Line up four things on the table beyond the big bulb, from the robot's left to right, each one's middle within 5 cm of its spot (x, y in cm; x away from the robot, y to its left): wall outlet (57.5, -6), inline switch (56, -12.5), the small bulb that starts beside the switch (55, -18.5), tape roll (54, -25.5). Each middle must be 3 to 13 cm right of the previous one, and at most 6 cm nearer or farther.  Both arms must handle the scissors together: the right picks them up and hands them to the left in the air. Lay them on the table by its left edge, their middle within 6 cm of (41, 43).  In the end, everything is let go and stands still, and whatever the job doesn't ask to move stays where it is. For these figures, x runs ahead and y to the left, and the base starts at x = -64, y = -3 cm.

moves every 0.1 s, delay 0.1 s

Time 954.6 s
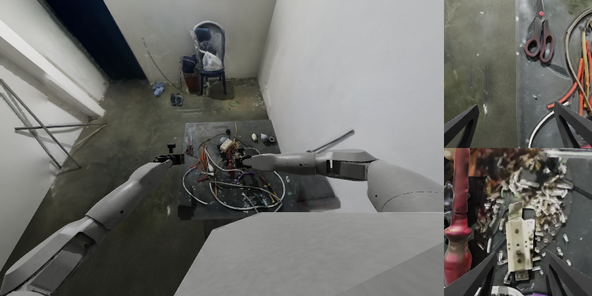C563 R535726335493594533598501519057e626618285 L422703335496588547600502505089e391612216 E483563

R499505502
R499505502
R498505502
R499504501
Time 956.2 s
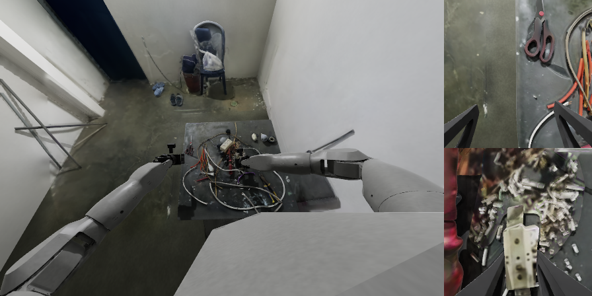C563 R535731336493594533598501519035e623619287 L422703335496588547600502505089e391612216 E483563

R500499500500500500492
R500499500500500500492
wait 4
R500496502
R500493505
R500486508
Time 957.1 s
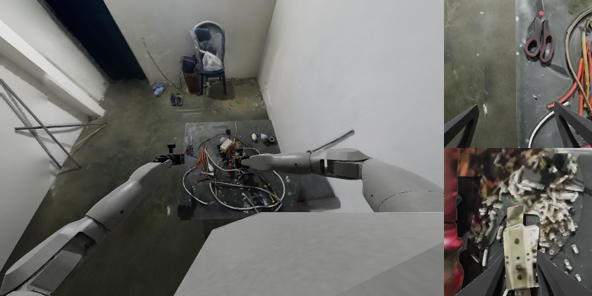C563 R534730337493594533598501519035e623618287 L422703335496588547600502505089e391612216 E483563

R500480511
R501472511
R504468511
R505465510
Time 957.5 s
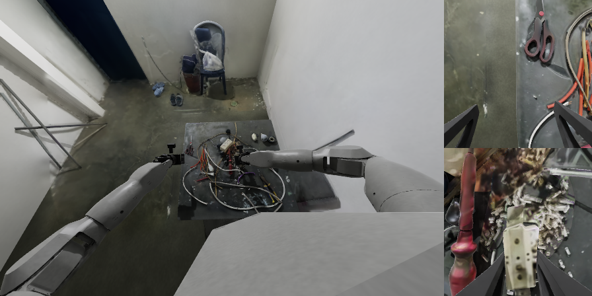C563 R534720340492594533598502519035e626615289 L422703335496588547600502505089e391612216 E483563

R506464510500501500490
R508468517
R510473524500502499490
R512483531
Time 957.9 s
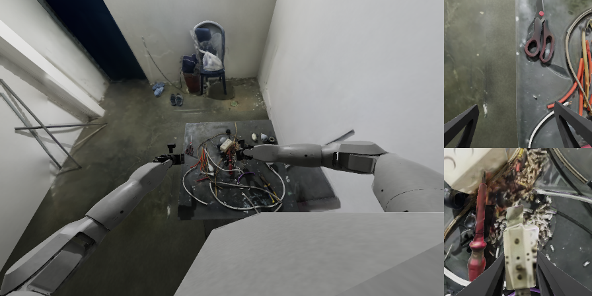C563 R535710345492594532598502518035e629611291 L422703335496588547600502505089e391612216 E483563

R513489535501502499490
R514496536501503499490
R514499535
R512500535500502500490
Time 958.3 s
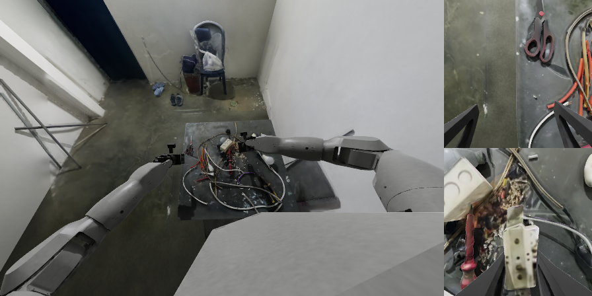C563 R542708361495594533599500514035e628608295 L422703335496588547600502505089e391612216 E483563

R510499535
R508498534500502501490
R509498534
R511499534500502500490
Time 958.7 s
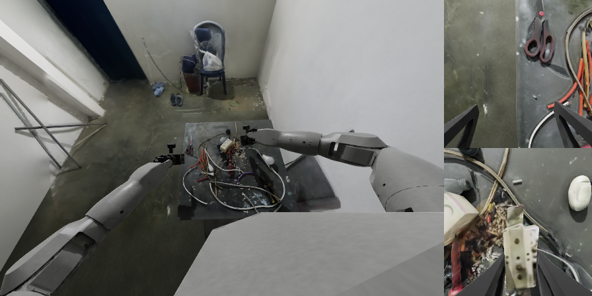C563 R545708372495594533599501512035e625607297 L422703335496588547600502505089e391612216 E483563

R511499535500502499490
R510499535501502500490
R508500535501502500490
R509503534
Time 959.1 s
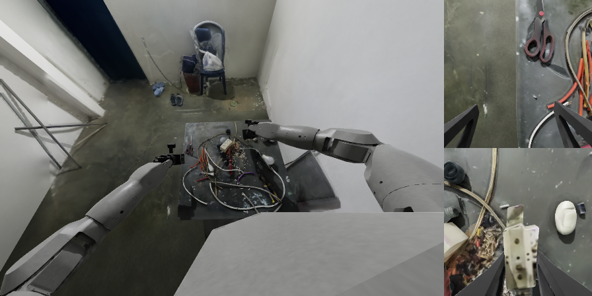C563 R550709385496594533600501509035e620607301 L422703335496588547600502505089e391612215 E483563

R509506534500502500490
R508513530
R507519526500502499490
R504523517
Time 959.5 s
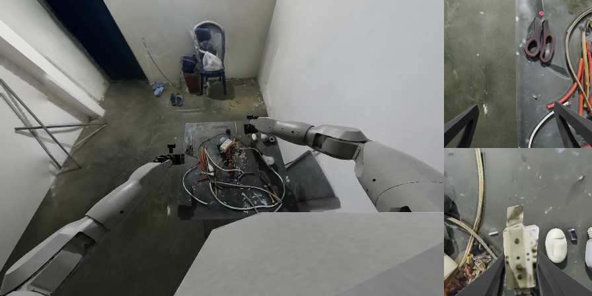C563 R555715400497594534600502505035e611609304 L422703335496588547600502505089e391612215 E483563

R499523509
R499521504
R498513501
R500511500
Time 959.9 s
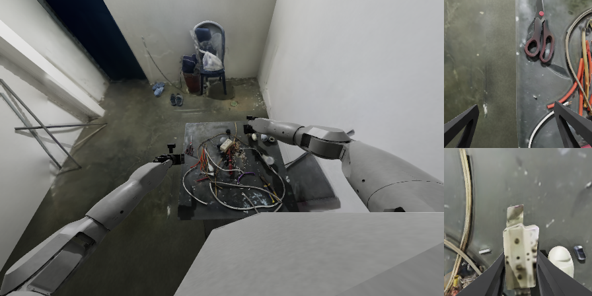C563 R553722402497594534600502505035e603612305 L422703335496588547600502505089e391612215 E483563

R500511499
R504511500
R502509500
R499509498
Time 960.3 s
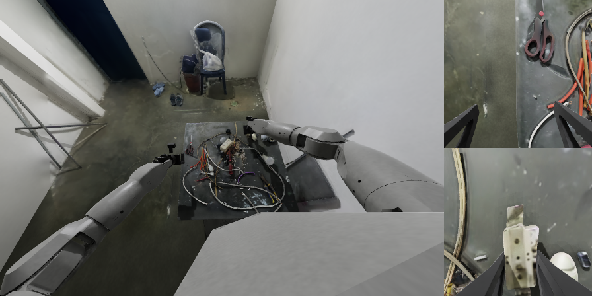C563 R555724403497594534600501505035e600613305 L422703335496588547600502505089e391612215 E483563

R499509498
R500509499
R501508499
R501505498
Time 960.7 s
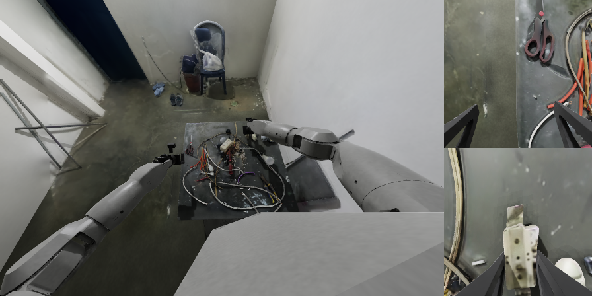C563 R554727404497594534600502505035e597614305 L422703335496588547600502505089e391612215 E483563

R500503497
R500502498
R501501498
R501501498
R501501498
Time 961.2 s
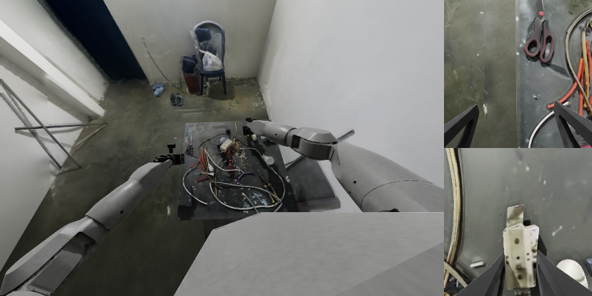C563 R554728403497594534600501505035e596614305 L422703335496588547600502505089e391612215 E483563

hold
hold
hold
hold
R500499500500501500522
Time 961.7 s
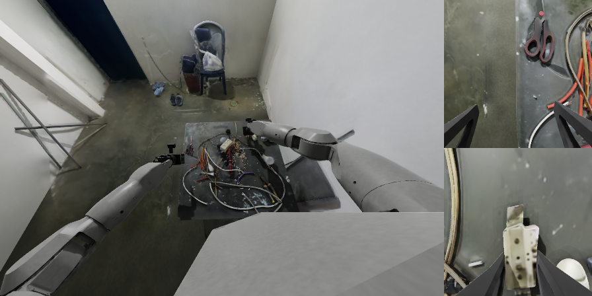C563 R554728403497594534600501505037e596614305 L422703335496588547600502505089e391612215 E483563

R500499500500501500522
R500499499500500500516
hold
hold
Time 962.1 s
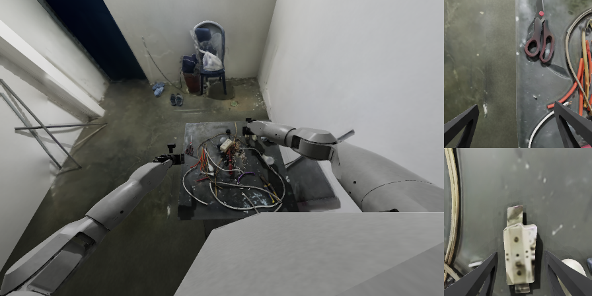C563 R554728403497594534600501505054e596614305 L422703335496588547600502505089e391612215 E483563

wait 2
R500495499
R500491499
R502482497
R507476496
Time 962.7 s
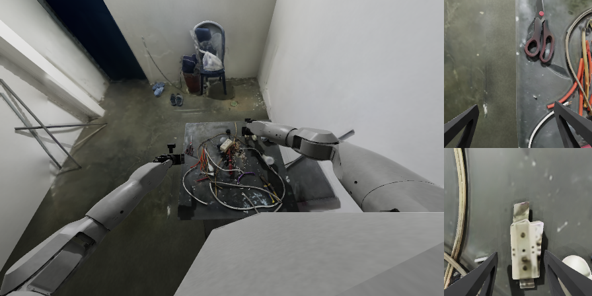C563 R553726401497594534600501506054e600613305 L422703335496588547600502505089e391612215 E483563

R511471492502501500500
R515471489504501500500
R517474483504500500500
R521477481504500500500
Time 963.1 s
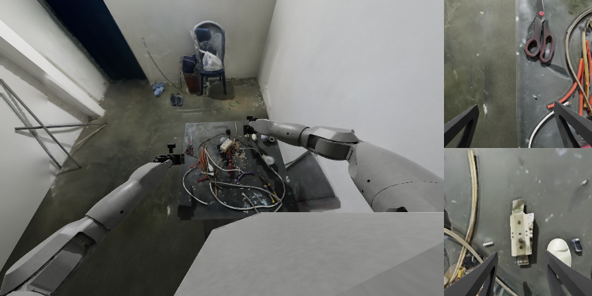C563 R556714396496592539600502506054e616609301 L422703335496588547600502505089e391612215 E483563

R520477480505500500500e542491482
R521477480505501500500e539491480
R519479479505500500500
R518479481504500499500
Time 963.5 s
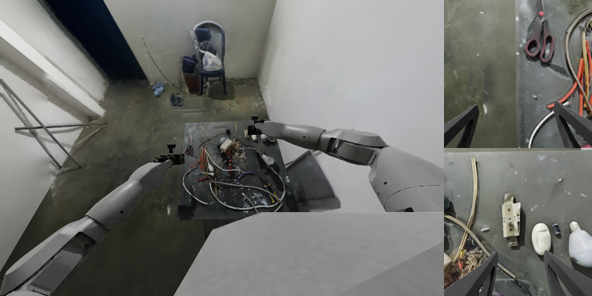C563 R561705390495589545600503505054e628606297 L422703335496588547600502505089e391612216 E483563

R513487489
R507495496
R503499501
hold
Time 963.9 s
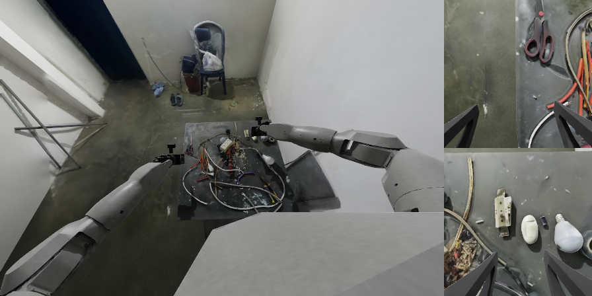C563 R565703387496589546600502505054e634603294 L422703335496588547600502505089e391612216 E483563

hold
hold
hold
hold
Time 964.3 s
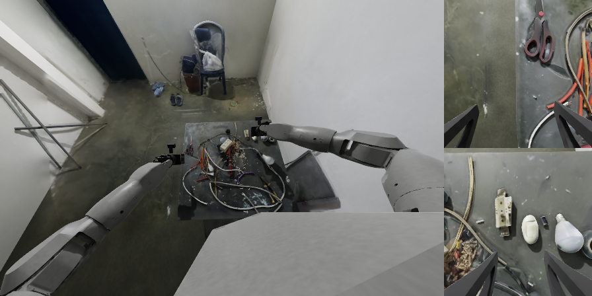C563 R564703387496589546600502506054e634603294 L422703335496588547600502505089e391612215 E483563

hold
hold
hold
hold
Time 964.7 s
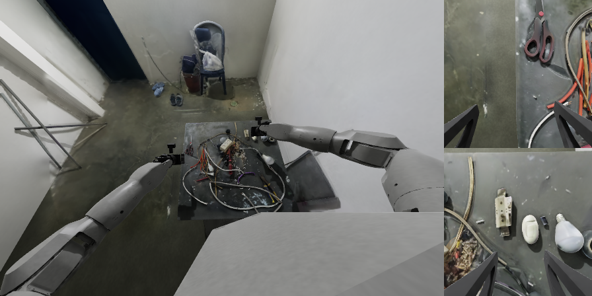C563 R564703387496589546600502505054e634603294 L422703335496588547600502505089e391612215 E483563

hold
hold
hold
hold
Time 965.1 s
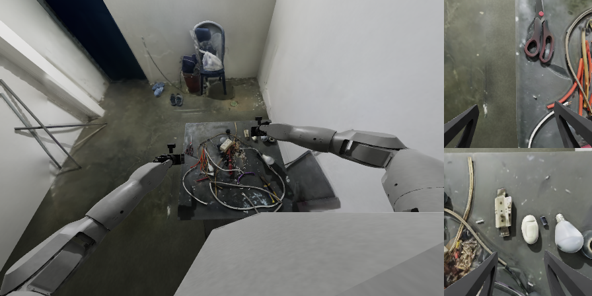C563 R564703387496589546600502505054e634603294 L422703335496588547600502505089e391612215 E483563

hold
hold
R500498500
hold
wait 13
done
